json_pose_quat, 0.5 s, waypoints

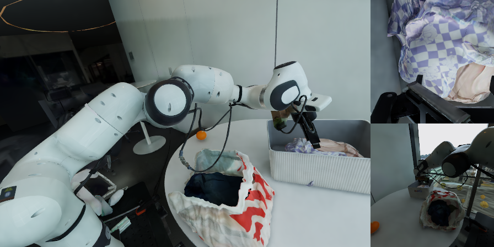R 856 -127 142, 26 -23 -94, 78 63 6, 88. Camera 205 -387 557, 36 84 -40, 86 -46 -20
{"arm": {"position": [0.856, -0.127, 0.142], "rotation": [0.170, 0.430, 0.885, -0.046], "gripper": 0.088}}

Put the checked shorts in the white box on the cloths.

{"arm": {"position": [0.831, -0.139, 0.266], "rotation": [0.192, 0.427, 0.883, -0.004]}}
